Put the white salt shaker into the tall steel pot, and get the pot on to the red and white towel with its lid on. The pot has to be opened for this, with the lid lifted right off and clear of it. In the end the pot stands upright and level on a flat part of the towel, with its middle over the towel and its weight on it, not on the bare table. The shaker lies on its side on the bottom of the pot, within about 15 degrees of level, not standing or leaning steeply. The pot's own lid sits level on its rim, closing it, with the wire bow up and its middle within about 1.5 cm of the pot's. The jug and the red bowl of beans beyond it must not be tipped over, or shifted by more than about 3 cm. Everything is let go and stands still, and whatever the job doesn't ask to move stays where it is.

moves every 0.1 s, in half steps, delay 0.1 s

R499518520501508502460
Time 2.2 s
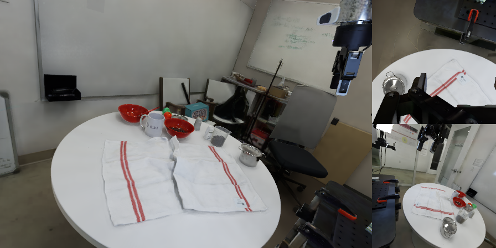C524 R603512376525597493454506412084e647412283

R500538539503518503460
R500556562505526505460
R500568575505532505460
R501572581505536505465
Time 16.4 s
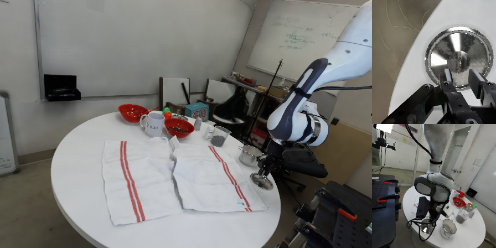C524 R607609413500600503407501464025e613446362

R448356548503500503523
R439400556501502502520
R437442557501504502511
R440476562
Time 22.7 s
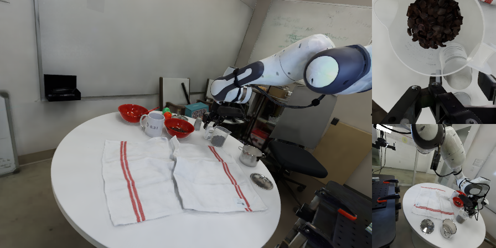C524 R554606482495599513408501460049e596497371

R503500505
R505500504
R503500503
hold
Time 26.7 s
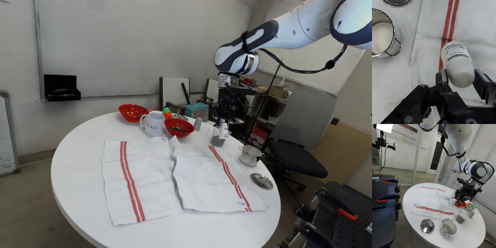C524 R559583441515592464408500460035e593469366

R515500407474500489490
R516504395471500486490
R512502416478500490490
R512506416478500490490
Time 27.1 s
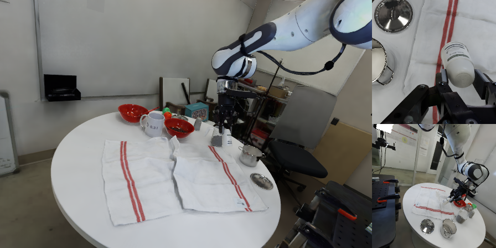C524 R561586430520586453408500460035e592469366

R513508412474500489490
R517514401471500486490
R511510422478500490490
R511514422478500490490
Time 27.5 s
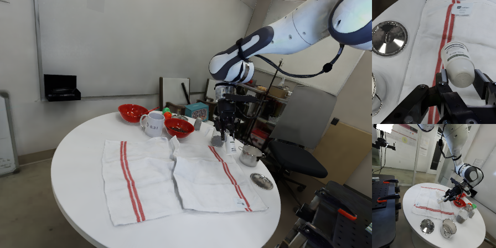C524 R562588420524580445408500460035e591470365

R511514414476502489490
R512514404472502488490
R508510424478502490490
R507512421476502489490
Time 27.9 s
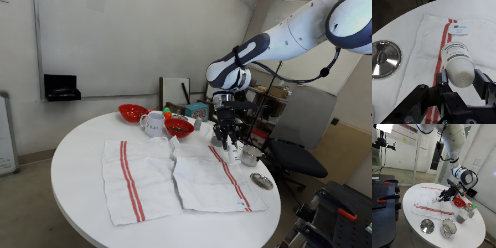C524 R564592407529571435408500460035e590473365

R507514415474502489490
R507518405470502488490
R504512424477502492490
R502526440477502492490
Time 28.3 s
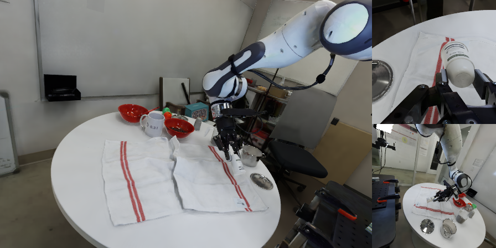C524 R566595398532562429409501459035e588477365

R500532454479504492490
R495538464479504494490
R491540471481504495490
R489536478483506495490
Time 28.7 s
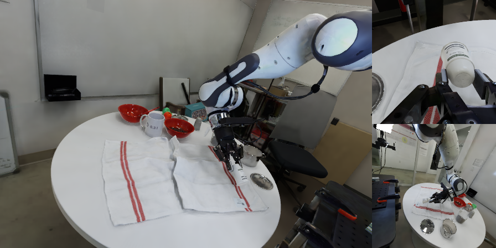C524 R568601391536554424409501458035e587483366

R487528486486506498490
R485522494490506499490
R484516498491506502490
R484510498493506502490
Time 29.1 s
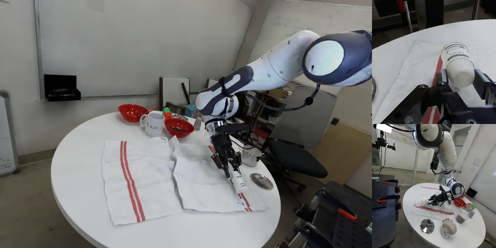C524 R568607389538549422409502458035e587493366

R484510498493508502490
R485510496494508500490
R485506496494506500490
R485502494493506502490
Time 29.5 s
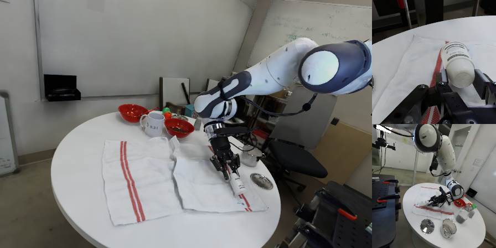C524 R568610389538549421409502458035e588498366

R485496494493506502490
R485494494495506503490
R485492494495506503490
R487492494495506503490
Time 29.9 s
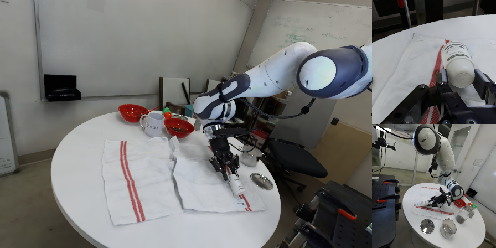C524 R568611389537548421409502458035e588500366

R489494495496506501490
R495496496498504501523
R497498497498502499523
R499498498498500499523
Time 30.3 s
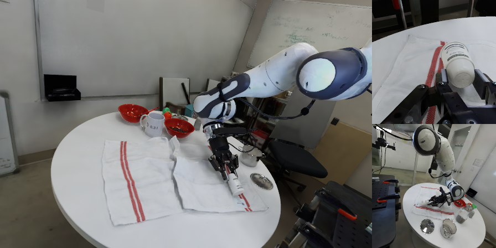C524 R566610388535547419408500460042e588501366

R498498499500500500516
R500500500500500500506
hold
hold
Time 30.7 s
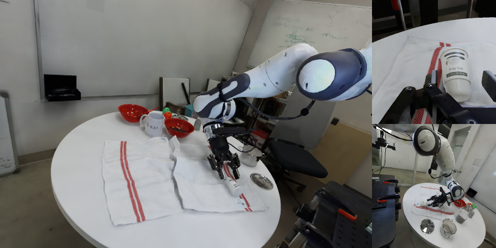C524 R566610388535547419408500461057e588500366

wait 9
R501502498510500503500
R501504498517500507500
R504502495530500512500
R505492489539498517500
R510482480545498518500
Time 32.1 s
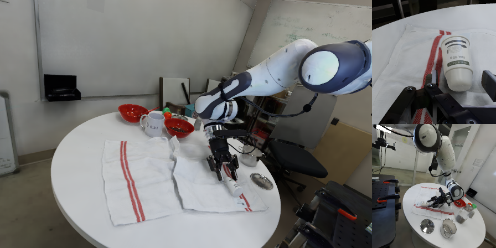C524 R565615391531558425407500462057e588492366

R514472471544496520500
R526470459544496520500
R533474455545494518500
R534478459549494519500
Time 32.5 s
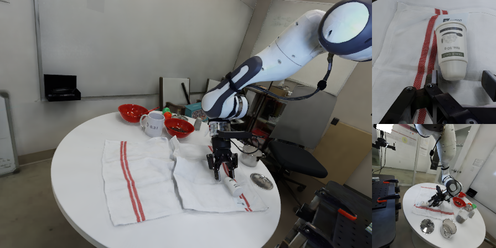C524 R563615391524577441407500463057e586472363

R531476463548494521500
R528476466550494522500
R527474470550492522500
R526474472550492522500
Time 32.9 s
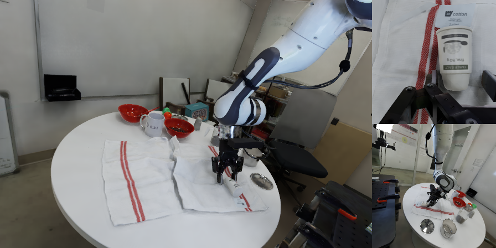C524 R564617390516590460407500464057e587459358

R524474473550492522500
R519476476547492519500
R516478478543492518500
R511480482535490516500
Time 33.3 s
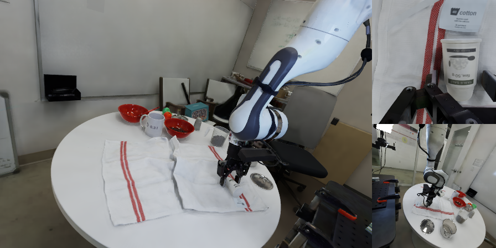C524 R566617388505599487407500464057e587451354

R508482486530490512500
R506480491520490510500
R505480495511492505500
R505482497505492504500
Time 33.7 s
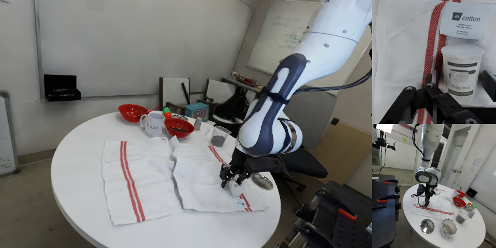C524 R567617387501600498407501464057e587451353

R502482499503492503500
R502482499503492503500
R502482499503492503500
R503482497503492503500
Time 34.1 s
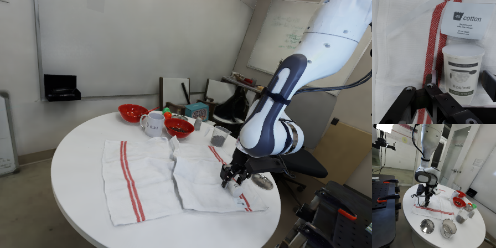C524 R567616387501600499407500463057e587450353

R504486495
R504492495500498500460
R501498496500500500460
R500500500500500500460
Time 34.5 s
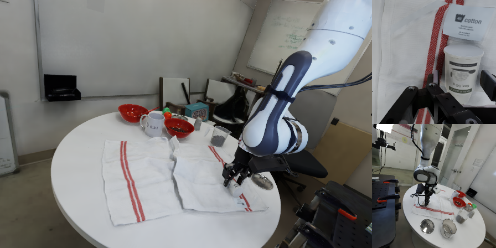C524 R567614386500600500408500461049e588449353

R498504499500500500460
R499504502500500500461
R499504502500500500461
R499504502500500500461
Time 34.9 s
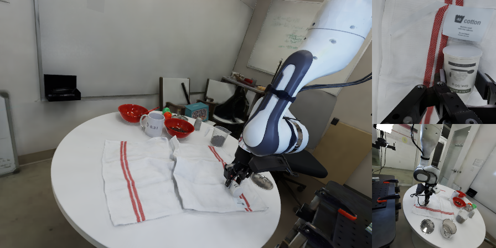C524 R567614386500600500408500460038e588448352

R499504502
R499504502
R499504502
R499504502
R499504502
R499504502
R498504501
R498504501
R498504501
R498504501
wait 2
R502478507
R507454514
R515412527
R527374536
R542374545
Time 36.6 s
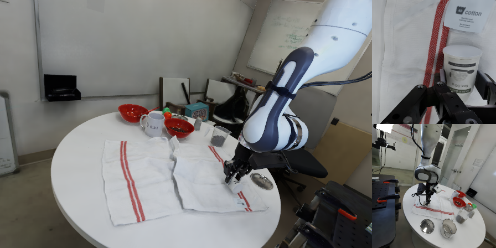C524 R567609391499600501408500461038e591444351

R553388548
R560410545
R565442549495498496490
R566466555495498496490
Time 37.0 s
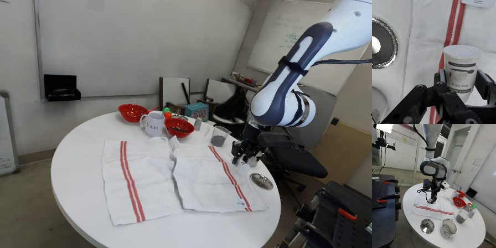C524 R574596401499600502408499461038e598436348

R564480563
R543488547
R542492551
R542498557
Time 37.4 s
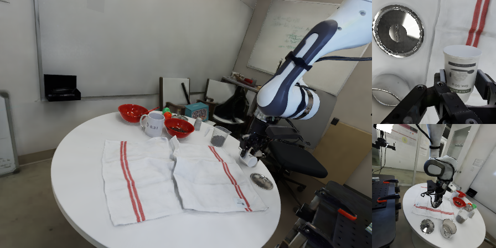C524 R582594410498600501408499461038e603436350

R548502569
R539502554
R542502557
R545502562
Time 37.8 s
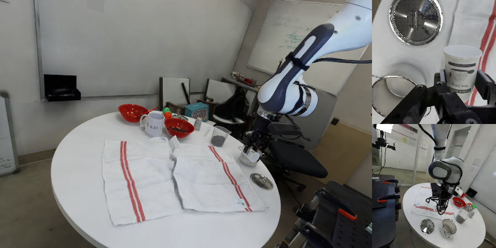C524 R588594420498600501408499461038e606438354

R549502571
R541500555
R539500554
R536500551
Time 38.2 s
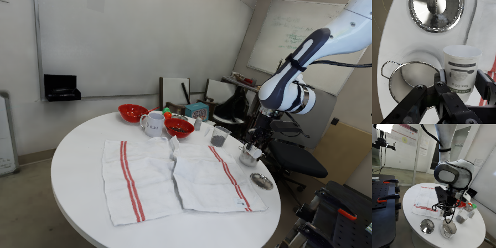C524 R593594428498600501408499461038e609440357

R534500551
R533500546
R529500539
R522500525
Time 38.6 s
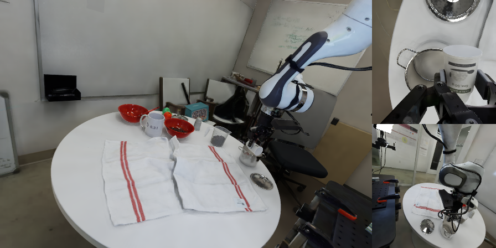C524 R598595436498600501408499461038e611443360

R518498519497498495490
R516496517497498495490
R515496514497498495490
R517494515495498496490
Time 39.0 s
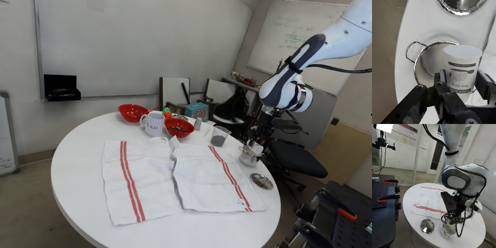C524 R600595440498600502408499461038e612445362

R517494515495498496490
R519494515495498496490
R515494512
R513496506497498495490
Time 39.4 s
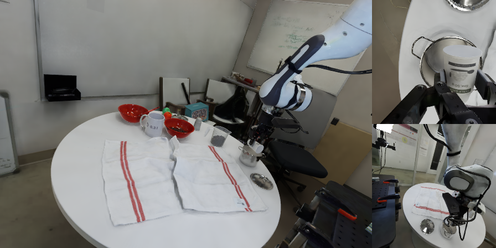C524 R602595442498600501408499462038e613446363

R508496500497498495490
R507494498497498495490
R507494498
R506492500
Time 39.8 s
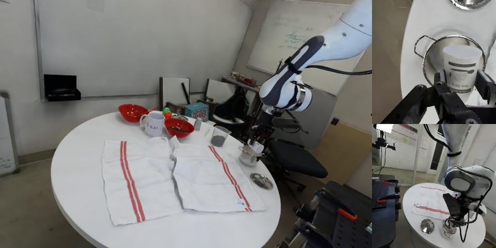C524 R602596443499600501408499461038e613447363

R505492497
R502494499
R499494498
R497496497
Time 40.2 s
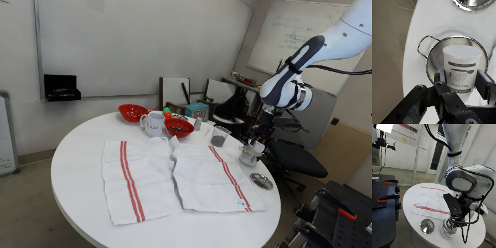C524 R603595443500600500408500460038e613447363

R497496497
R499496498
R501496498
R502496499
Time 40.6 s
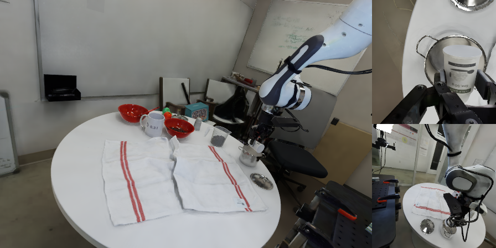C524 R602595443501600500408501461038e612447363

R502496499
R501498498
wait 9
R496514507
R493530517
R493548517
R493562517
R495558519
R494558521
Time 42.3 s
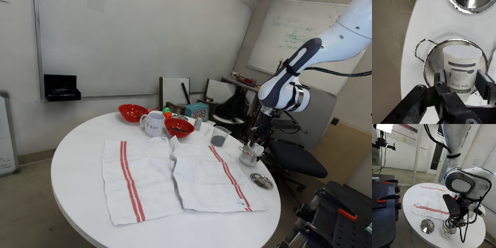C524 R603599441501600498408500460039e612449364

R496552524
R496550524
R496544522
R496542522
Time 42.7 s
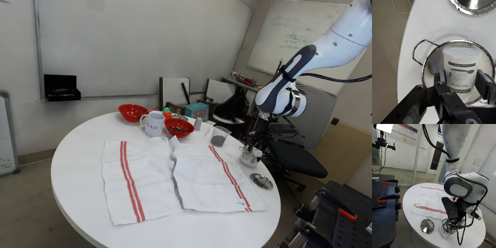C524 R603604441502600498408501460039e611452366

R494538521
R495538519
R495538519
R495536519
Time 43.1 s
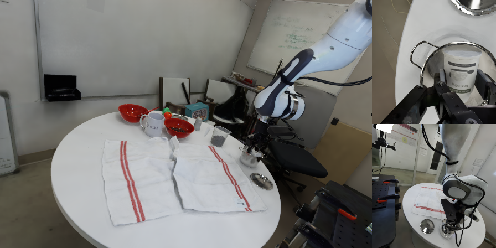C524 R603607441502600498408501460039e611455367

R497532520
R497526520
R496522522
R496520522
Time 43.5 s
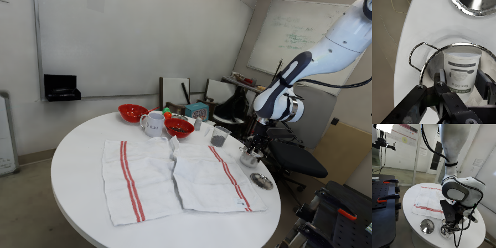C524 R603609441502600498408501460039e611456368

R494518521
R494518521
R495518517503500503514
R497514512501500502508
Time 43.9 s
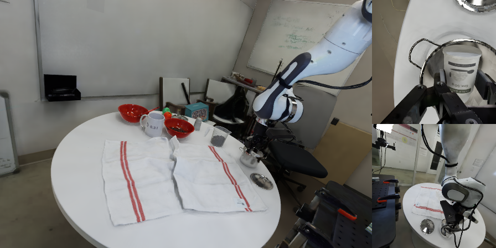C524 R602610442501600499408501460039e611457369

R498508508501500502508
R499502504
hold
R499496498
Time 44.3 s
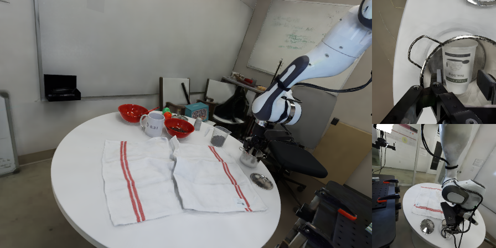C524 R602611444500600500408500461046e612459370

R499496498
R501496496
R501496496
R501496496
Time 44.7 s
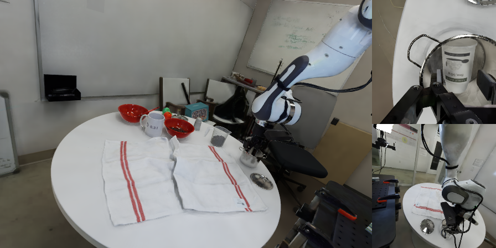C524 R602611444500600500408500461046e612459370

R501496496
R501496496
R501496496
R501496496
R501496496
R501496496
R501496496
R501498496
R501498496
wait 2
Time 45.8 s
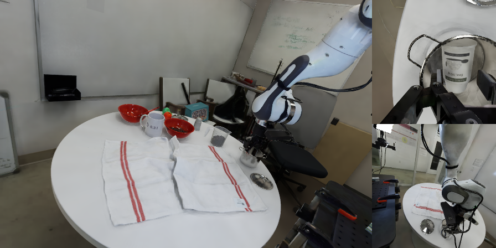C524 R602611444500600500408500460046e612459370

hold
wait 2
R500476500
R500454500
R495416495498496499483
